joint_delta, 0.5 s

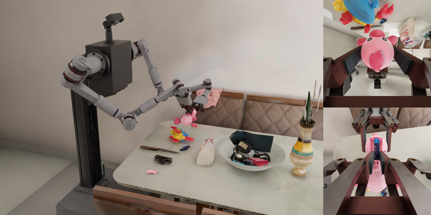R joints 138 -110 -111 -70 32 92 -41, 468 177 203, 11 62 -78, 98 -17 1, 13. L joints -117 -99 62 -83 -58 127 -93, 472 211 173, -15 -94 -29, 99 -16 0, 64. Camera 944 -1678 926, -32 88 -34, 94 34 0

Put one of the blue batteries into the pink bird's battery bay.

R500499497504500497500513 L500500500500500500500458
